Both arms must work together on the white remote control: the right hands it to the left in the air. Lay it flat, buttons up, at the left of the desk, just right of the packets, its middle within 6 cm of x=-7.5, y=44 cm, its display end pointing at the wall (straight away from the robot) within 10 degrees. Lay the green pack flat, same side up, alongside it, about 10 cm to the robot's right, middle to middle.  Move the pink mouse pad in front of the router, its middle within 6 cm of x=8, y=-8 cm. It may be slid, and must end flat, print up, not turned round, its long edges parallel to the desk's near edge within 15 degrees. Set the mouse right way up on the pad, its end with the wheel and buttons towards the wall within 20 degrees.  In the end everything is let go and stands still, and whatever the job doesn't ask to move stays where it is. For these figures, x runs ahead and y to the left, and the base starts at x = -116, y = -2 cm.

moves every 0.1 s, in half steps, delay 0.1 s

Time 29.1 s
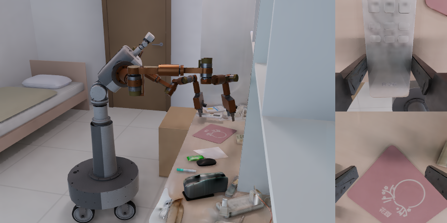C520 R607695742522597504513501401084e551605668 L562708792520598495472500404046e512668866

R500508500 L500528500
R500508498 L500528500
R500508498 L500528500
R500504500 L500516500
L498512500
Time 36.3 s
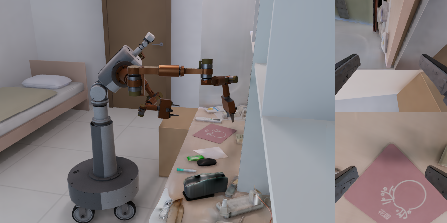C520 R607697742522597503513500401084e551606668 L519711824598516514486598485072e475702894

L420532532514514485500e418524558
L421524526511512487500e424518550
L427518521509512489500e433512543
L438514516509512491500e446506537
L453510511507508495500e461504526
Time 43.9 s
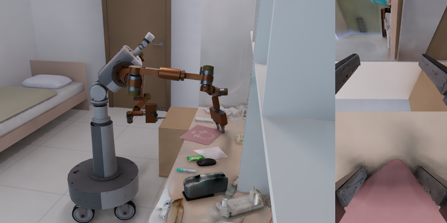C520 R591718741523597509534500406063e551614661 L494718832600499500501600499072e450708910

R492502497
R494502497500500502500
R496502498
hold
hold
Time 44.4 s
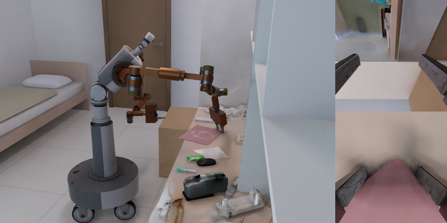C520 R590718741523597509534501406063e550614661 L494718832600499500501600499072e450708910

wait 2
R488500497500498500500
R480500496
R479502494
R481502494500498502500
R483502494
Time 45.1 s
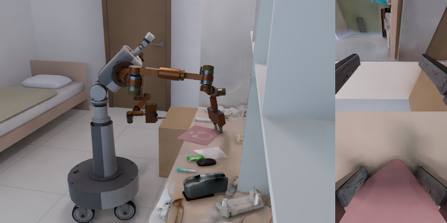C520 R587718741522597509536501407063e550613659 L494718832600499500501600499072e450708910

R482502496
R480502496500498500500
R481502494
R481502494
R481502494
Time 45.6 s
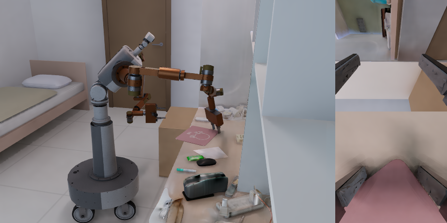C520 R583718740522597510538501408063e550612657 L494718832600499500501600499072e450708910

R483500494500498500500
R481502494
R485504494
R492500497
R496490498
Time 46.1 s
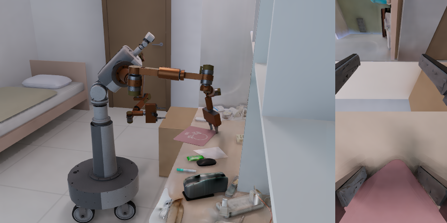C520 R579718739523597511540501408063e550611656 L494718832600499500501600499072e450708910

R496478498
R498472498
R500472500
R502472500
R500476500
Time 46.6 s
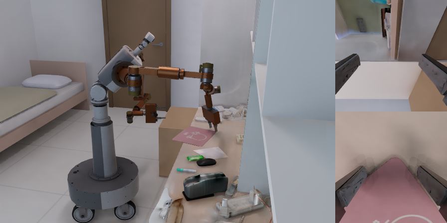C520 R577713738521597510539501408063e549609655 L494718832600499500501600499072e450708910

R500476500500500500521
R500474500500500500521
R500472500500500500505
R500472500
R500472500
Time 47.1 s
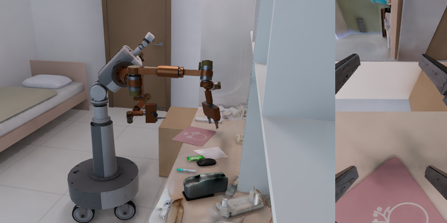C520 R577706738521597509538501408084e549605654 L494718832600499500501600499072e450708910

R500476498
R500488498
hold
hold
hold
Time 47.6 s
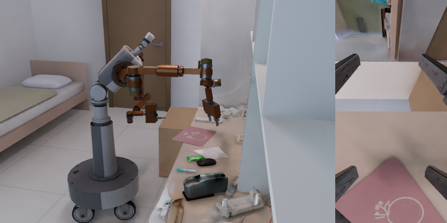C520 R577702738521597510538501408084e548602651 L494718832600499500501600499072e450708910

R504500478496500502500e497494490
R511498419490502501500e487478456
R511496344484508502500e467460412
R497494282479512508500e445450375
R471496247480516516500e421450353
R434500241484518520500e400458342
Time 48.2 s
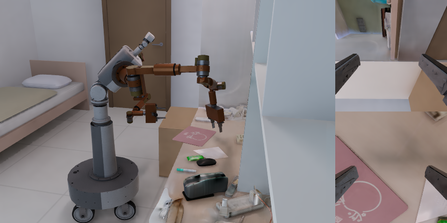C520 R578702708518598497535491407084e542595637 L494718832600499500501600499072e450708910

R393510259491520525500e382474344
R361520298499520530500e373494357
R348528347505518531500e376514380
R356532398511516527500e389524406
R383528442512512521500e414526435
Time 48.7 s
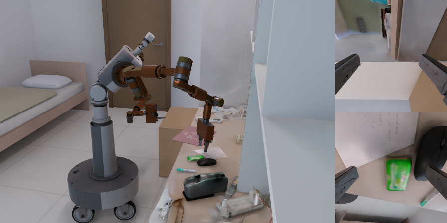C520 R543707645488599490521493403084e510591597 L494718832600499500501600499072e450708910

R430516475509506513500e449520465
R477506494504502504500e481510488
hold
hold
hold
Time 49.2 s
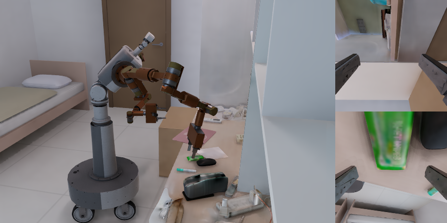C520 R530710639480598496517500401084e498594588 L495718831600499499501600499072e451708910

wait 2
R502512500500500500495
R502524500500498500495
R502528500500498500491
R502528502500498500491
R500522500500500502491
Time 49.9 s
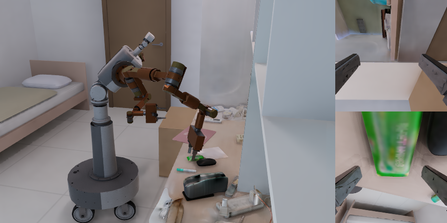C520 R531714640480598497518500402074e501594590 L494718831600499499501600499072e451708910

R500518500500500502493
R500518500
R500510500500500500491
R500502500500500500495
R500500502500500500491
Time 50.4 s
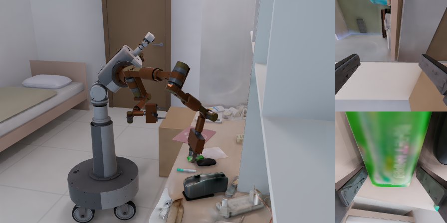C520 R531718639480598496517500402061e504594591 L494718831600499499501600499072e451708910

R500500500500500500495
R500500500500500500491
R502500500500500500495
R500500500500500500491
R500500500500500500495
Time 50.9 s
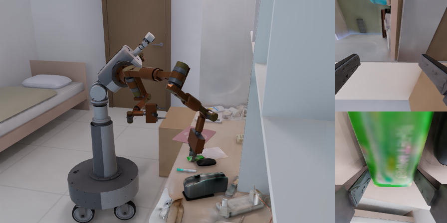C520 R531718640480598496518500402048e504594592 L494718831600499499501600499072e451708910

R500500500500500500491
R500502500500500500495
R500502500500500500495
R500488500500500500495
R500476502500500500505
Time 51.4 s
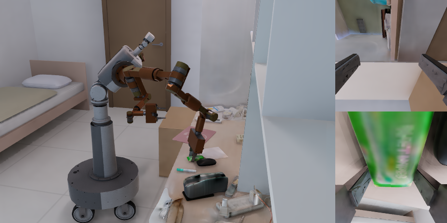C520 R531718640480598496518500402048e504594591 L494718832600499499501600499072e451708910

R502472502
R502472500
R502474500
R502474502
R500472500
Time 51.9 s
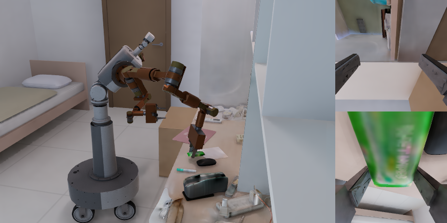C520 R531711640480598496518499402048e500594589 L494718832600499499501600499072e451708910

R500476500
R502490502
hold
hold
hold
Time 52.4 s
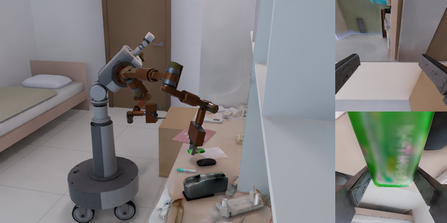C520 R531707640480598496518500402048e499594588 L494718832600499499501600499072e451708910

R510496501498500500500e508496505
R535488508494506497500e530484521
R570480523491512493500e558470544
R600472546489514491500e585462569
R619470578487516489500e607462597
R625472617489518489500e618468622
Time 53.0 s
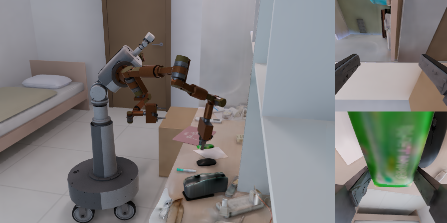C520 R548701647485598491507492401048e512589600 L494718831600499499501600499072e451708910

R619482661495520489500e622482647
R603496699499520490500e616500666
R573508732503518494500e606518683
R537522757508516499500e588536690
R500532763512516505500e566550687
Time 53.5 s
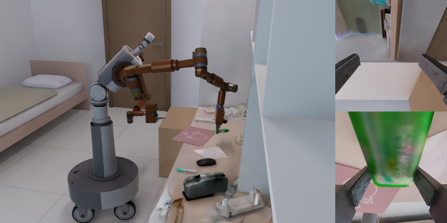C520 R576699698491599492486491401048e541587641 L494718831600500499500600499072e451708910

R464536752513516509500e545558675
R443536725513516511500e525558653
R434530686511512513500e509554630
R439522636507508511500e500542595
R459514580503506506500e498526556
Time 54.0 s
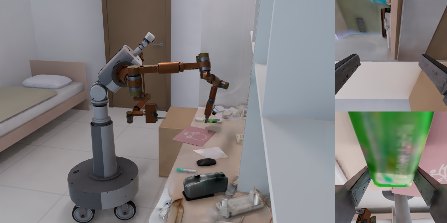C520 R565706759482598505473500404048e551600682 L494718832600500500500600499072e450708910

R485506529e498510520
R498502504
hold
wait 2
R500512500
R500524500
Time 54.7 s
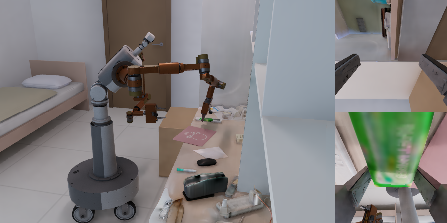C520 R561708766480598507471500404048e551603688 L494718832600500500500600499072e450708910

R498530498
R498530500
R500528500
R500524498
R500520498
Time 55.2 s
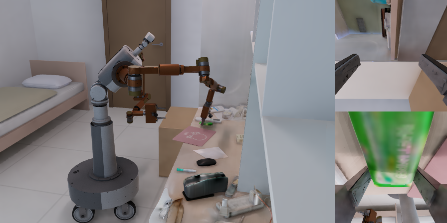C520 R561715765480598506470500405048e551607689 L494718832600500500500600499072e450708910

R498510500500500500518
R498504500500498500518
R500502500500498500505
hold
hold
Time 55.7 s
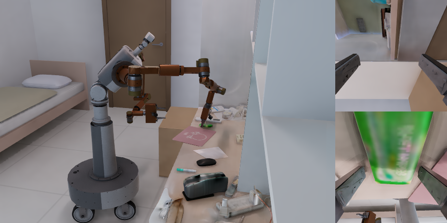C520 R561717765480598506471500404065e551609689 L494718832600500500500600499072e450708910

hold
R500488498
R500476498
R500472500
R500472502
R500472500
R500472498
R502472498
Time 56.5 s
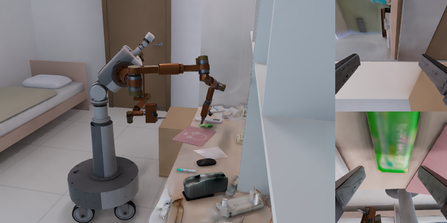C520 R561711765480598506472500404065e551605689 L494718832600500500500600499072e450708910

R500474500
R500486500
hold
hold
hold
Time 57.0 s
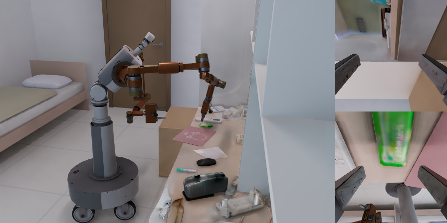C520 R561706765480598506472500404065e550602687 L494718832600500500500600499072e450708910

B502497494
B503495489
B503493484
B503491481
B503490479
B504490479
B504490479
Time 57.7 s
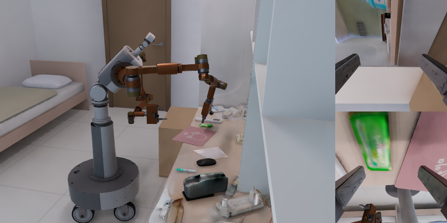C520 R562706758481598507469500405065e549602681 L497718827600500497500600499072e455708906

B504490479
B504490479
B503490479
B503490479
B503490479
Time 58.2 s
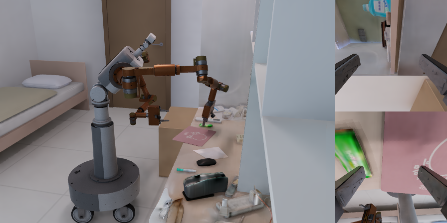C520 R562706744481598508463500407065e545602668 L501718816600500491500600499072e464708898

B504490479
B504490479
B504490479
B504490479
B504490479
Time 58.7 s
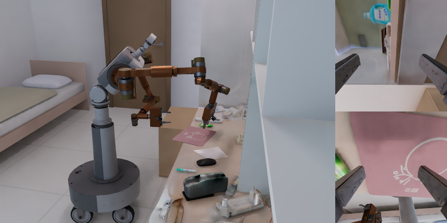C520 R562706731481598509459500409065e541602656 L505718807599500486500600499072e472708890

B503490479
B503490479
B503490479
B504490479
B504490479
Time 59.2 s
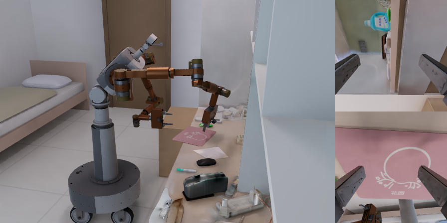C520 R561706719482598510454500411065e536602645 L507718797598500481500600499072e479708882

B504490479
B504490479
B504490479
B504490479
B504490479
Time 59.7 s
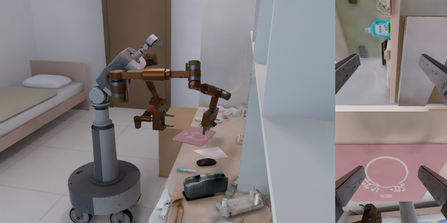C520 R560706707482598510450500413065e531602635 L510718788597500477500600499072e485708874

B504490479
B503490479
B503490479
B503490479
B504490479
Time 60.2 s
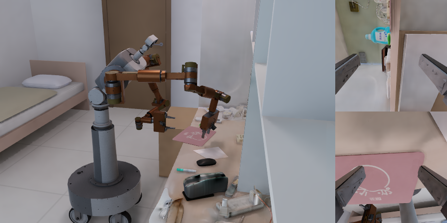C520 R557706694483598511445500416065e525602623 L512718777596500471500600499072e492708864

B504491479
B504491479
B504491479
B504490479
B504490479
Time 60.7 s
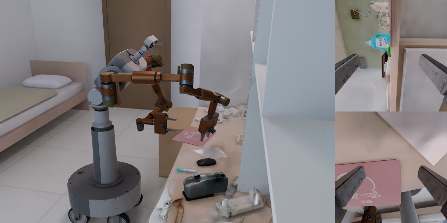C520 R554706682483598512441500419065e518602612 L513718767594500467500600499072e498708855

B504490479
B504490479
B504490479
B504490479
B504490478
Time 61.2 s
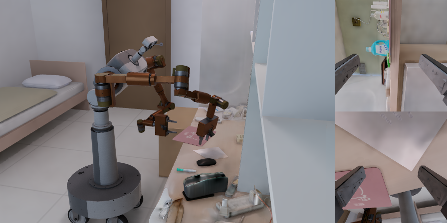C520 R551706670484598513437500422065e511602602 L514718757592500462500600499072e503708846

B504490478
B504490479
B504490479
B504491479
B504491479
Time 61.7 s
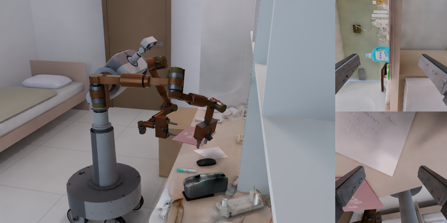C520 R547706658485598514433500425065e504602592 L515718747590500457500600499072e508708836

B504491479
B503493485
B502495490
B501497495
hold
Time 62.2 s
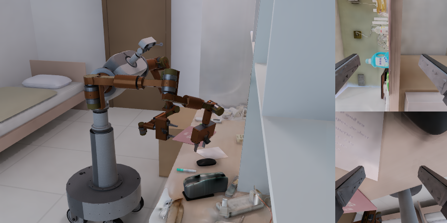C520 R543706648485598515430500428065e497602585 L514718738588500453500600499072e512708828

hold
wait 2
R502500499500498500500e499500498
R504502494500490496500e499500496
R506504489500480494500e498498494
R510504481499470492500e498498494
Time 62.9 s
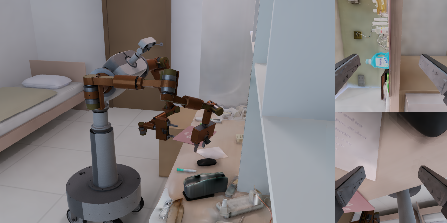C520 R543706647486598514434501425065e496602583 L514718738588500453500600499072e512708827

R510504477498464490500e497496493
R513506473497458488500e496498491
R515506472497454488500e496498491
R516506470497452488500e496498491
R516504470496452489500e496498491
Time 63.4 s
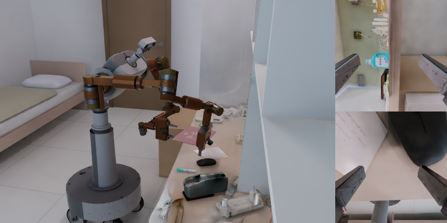C520 R546708640492599508468505405065e496601582 L514718738588500453500600499072e512708827

R516504470494454491500e497498493
R515504472495456493500e497498493
R512502476495462493500e497498493
R509502479495468493500e497496493
R509502486498476494500e498498494
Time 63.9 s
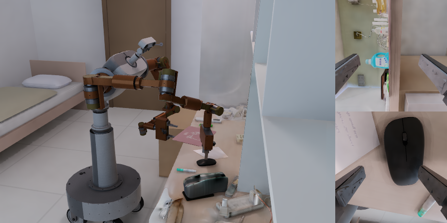C520 R550709633498600501509501400065e495601580 L514718738588500453500600499072e512708827

R505500491499486498500e499500498
R500500496e500500500
hold
hold
hold
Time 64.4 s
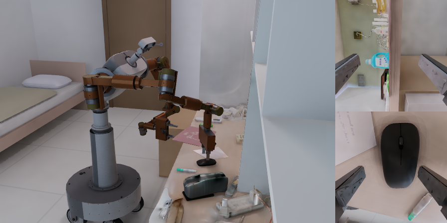C520 R550709631500600500518501402065e494600579 L514718738588500453500600499072e512708827

hold
R502502495500498500514 L511500496500500500495
R503506490500496500514 L522500489500502500495
R501506491 L516498491500502500490
R501506491500498500500 L517498493500500500490
R502506488500496500500 L522500489500500500490
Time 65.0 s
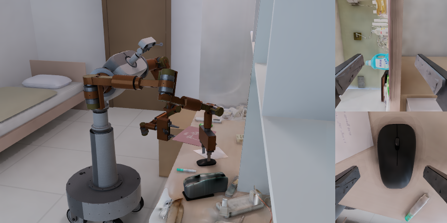C520 R551709630500600501520501402079e494601578 L517718736588499452501600500061e514707827

R501506491 L518500491500500500490
R500514496 L515500494500500500490
R500524500 L515500494500500500490
R500528500 L516498491500500500492
R500524500 L512498493
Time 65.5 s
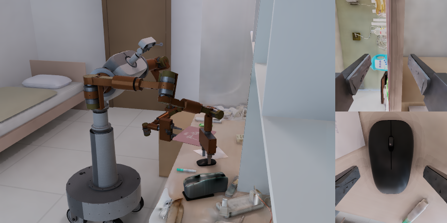C520 R551713627500600501521501402079e494603578 L522718734588500452501600500043e517706827

R500520500 L516500491
R500516500 L522500489
R498512501 L518500491
R500506500500498500495 L507500497499502498495
R500502500500498500495 L502500499499502498495
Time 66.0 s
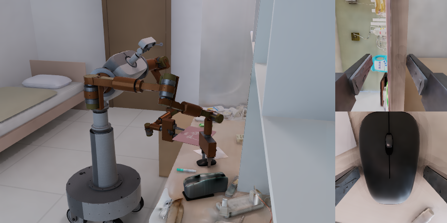C520 R551717627500600500521500402079e495606578 L526718732588500452500600500041e520705826

R500500500500500500490 L503500501500500500490
R500500500500500500490 L500500500500500500490
R500500500500500500490 L500500500500500500490
R500500500500500500490 L500500500500500500490
R500500500500500500490 L500500500500500500490
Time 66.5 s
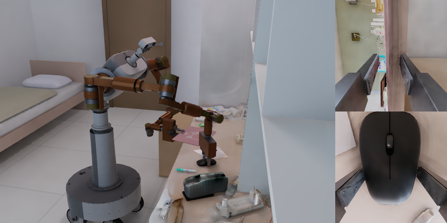C520 R551717627500600500522500402061e495606578 L526718732587499451501600500022e520705826

R500500500500500500490 L500500500500500500490
R500500500500500500490 L500500500500500500492
R500500500500500500495 L500500500500500500494
R500500500500500500495 L500500500500500500495
R500500500500500500495 L500500500500500500495
